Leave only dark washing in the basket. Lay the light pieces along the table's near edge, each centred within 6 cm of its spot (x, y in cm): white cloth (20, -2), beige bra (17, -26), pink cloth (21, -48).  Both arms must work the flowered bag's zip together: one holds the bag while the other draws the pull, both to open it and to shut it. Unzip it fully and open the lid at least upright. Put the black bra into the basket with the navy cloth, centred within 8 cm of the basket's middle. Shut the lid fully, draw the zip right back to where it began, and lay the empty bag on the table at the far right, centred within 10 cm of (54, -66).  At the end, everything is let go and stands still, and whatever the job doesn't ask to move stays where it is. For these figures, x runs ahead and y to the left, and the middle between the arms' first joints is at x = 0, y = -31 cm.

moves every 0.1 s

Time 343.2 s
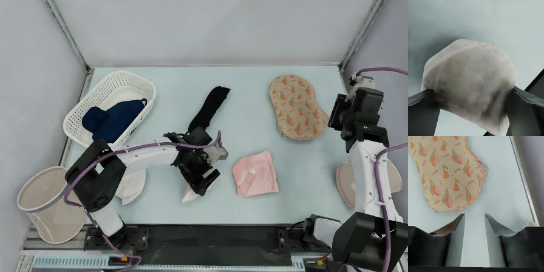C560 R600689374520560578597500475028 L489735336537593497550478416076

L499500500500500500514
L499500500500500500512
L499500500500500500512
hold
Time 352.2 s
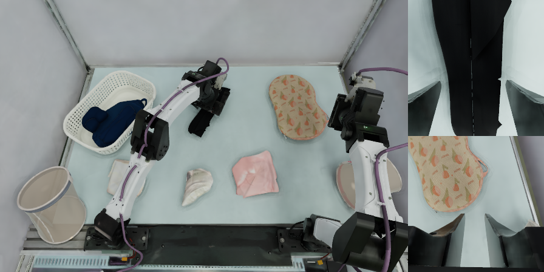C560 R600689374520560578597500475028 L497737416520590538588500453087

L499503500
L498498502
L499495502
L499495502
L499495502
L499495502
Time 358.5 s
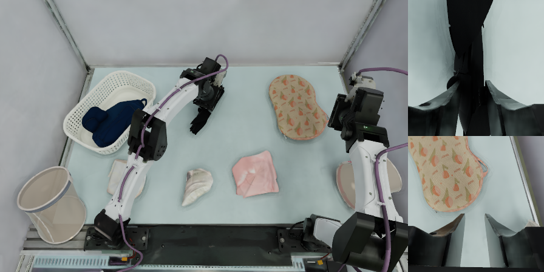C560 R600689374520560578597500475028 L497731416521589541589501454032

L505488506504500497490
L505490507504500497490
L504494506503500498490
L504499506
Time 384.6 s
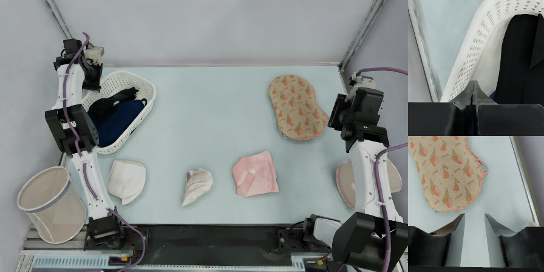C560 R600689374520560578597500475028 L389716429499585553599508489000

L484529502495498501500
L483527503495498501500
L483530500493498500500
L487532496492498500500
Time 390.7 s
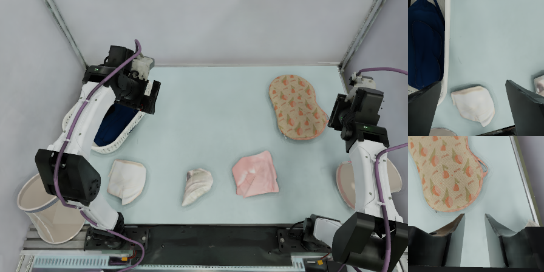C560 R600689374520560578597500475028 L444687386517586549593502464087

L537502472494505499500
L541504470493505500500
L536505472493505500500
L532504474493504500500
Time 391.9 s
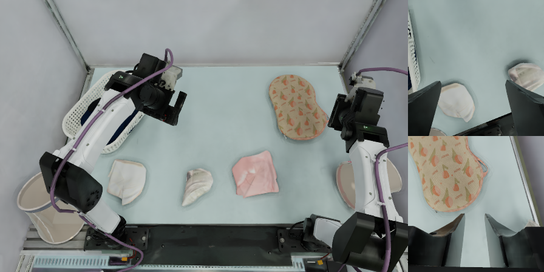C560 R600689374520560578597500475028 L463686375522587545589501454087

L514502485496502501500
L511501487496502501500
L508501488496501500500
L505501490496500500500
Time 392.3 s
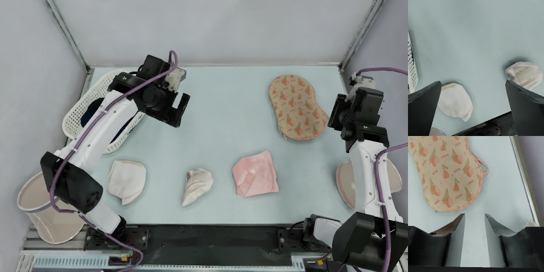C560 R600689374520560578597500475028 L465686374523587544588501453087

L505501490496500500500
L505501491496500500500
L505502491496500501500
L505501492497500500500
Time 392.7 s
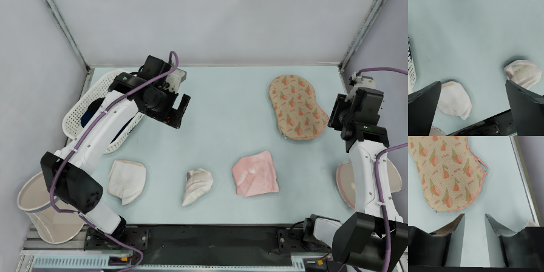C560 R600689374520560578597500475028 L466686372523588542588500453087

L504500495
L502499499
hold
hold
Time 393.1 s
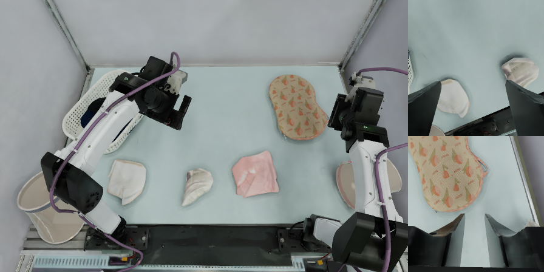C560 R600689374520560578597500475028 L466686371523588541588499453087

hold
hold
hold
hold
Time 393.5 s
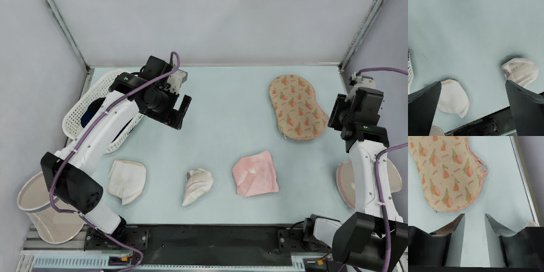C560 R600689374520560578597500475028 L466686371523588542588499453087

hold
hold
hold
hold
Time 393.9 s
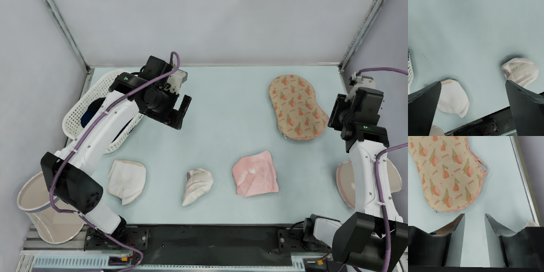C560 R600689374520560578597500475028 L466686371523588542588499453087

hold
hold
hold
hold
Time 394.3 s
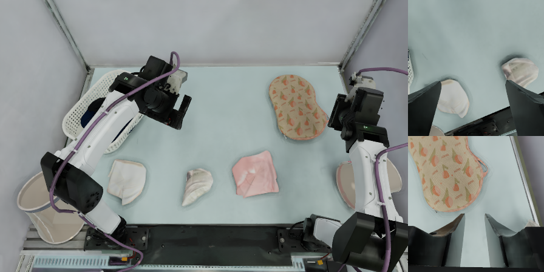C560 R600689374520560578597500475028 L466686371523588542588499453087

done
